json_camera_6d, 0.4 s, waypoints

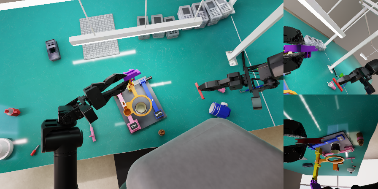R 275 -29 746, -85 19 50, -53 -21 -82, 13. L -64 -63 637, 79 -52 33, 37 82 43, 16. Camera 861, 0 -27 -96
{"right": {"position": [0.275, -0.029, 0.746], "rotation": [0.053, 0.960, -0.275, -0.530, -0.206, -0.823], "gripper": 0.013}, "left": {"position": [-0.064, -0.063, 0.637], "rotation": [0.493, 0.222, -0.841, 0.365, 0.825, 0.431], "gripper": 0.016}}

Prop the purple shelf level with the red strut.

{"right": {"position": [0.275, -0.028, 0.747], "rotation": [0.053, 0.960, -0.275, -0.530, -0.206, -0.823], "gripper": 0.000}, "left": {"position": [-0.063, -0.062, 0.638], "rotation": [0.533, 0.189, -0.825, 0.326, 0.854, 0.406], "gripper": 0.000}}
